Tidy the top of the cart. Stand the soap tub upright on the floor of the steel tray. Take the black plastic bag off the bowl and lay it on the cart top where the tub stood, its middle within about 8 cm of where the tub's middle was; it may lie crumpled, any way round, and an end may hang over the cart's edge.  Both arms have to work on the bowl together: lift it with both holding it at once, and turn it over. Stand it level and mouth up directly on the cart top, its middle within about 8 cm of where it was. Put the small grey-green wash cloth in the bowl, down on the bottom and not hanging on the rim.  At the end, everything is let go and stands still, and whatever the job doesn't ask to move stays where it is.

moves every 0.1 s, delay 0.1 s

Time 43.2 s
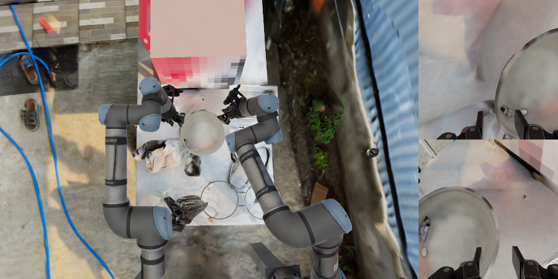C581 R515839336445583507552528581040 L466838324523594475595473486040

R491513502 L504512495508497498500
R487521503 L505520493512496498500
R483528504 L507527491513496498500
R481532504 L509532490513496498500
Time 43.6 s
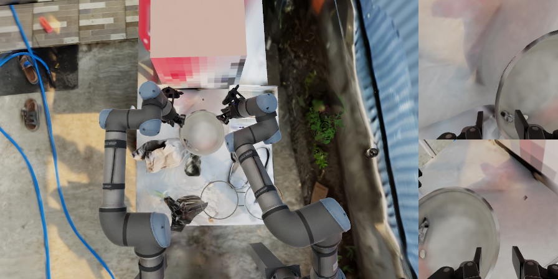C581 R514841337445583507552528581040 L466841323525595481595472486040

R479534504 L510534490509497499500
R479534503 L510535492506498499500
R482530503500500500460 L510530493503499499460
R485525502500500500460 L508525495502500500460
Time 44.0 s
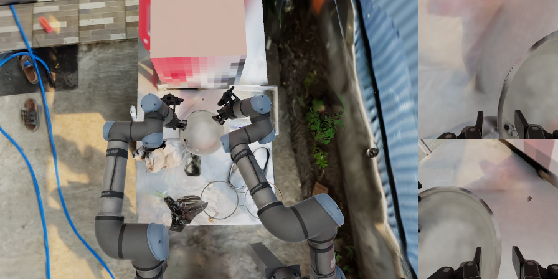C581 R509848338445583507552528581040 L468849321526596489595472486040

R490518501500500500460 L506516497501500500460
R494512501 L504509498
R497507500500500500471 L503504499500500500474
R499505500499500499487 L501502500500500500489
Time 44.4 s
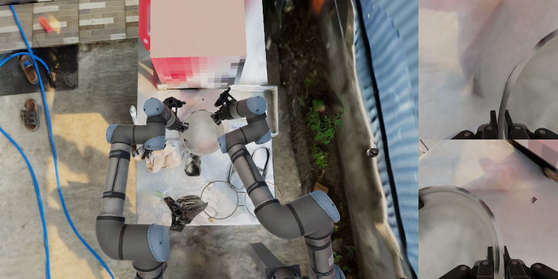C581 R506852338444583507551528581012 L470854320527596491595472486011

R500505500499500499490 L500503499500500500490
R500505500499500499490 L500503499500500500490
R500505499499500499490 L500502499500500500491
R500505499 L500502499
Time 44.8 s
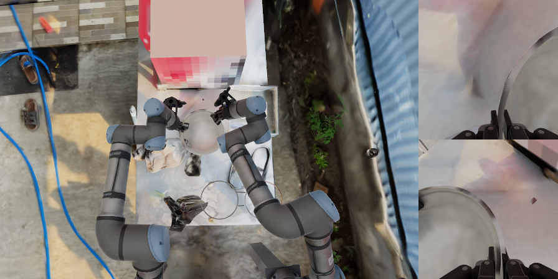C581 R506852338445583507551528581010 L470854320527596491595472486010

R500505499 L500502499
R500505499 L500502499
R500505499 L500502499
R500505499 L500502499
R500505499 L500502499
R500505499 L500502499
R500505499 L500502499
R500501499 L500498500
R500497500 L500495500
R500487501 L500485501
R500477502 L500475503
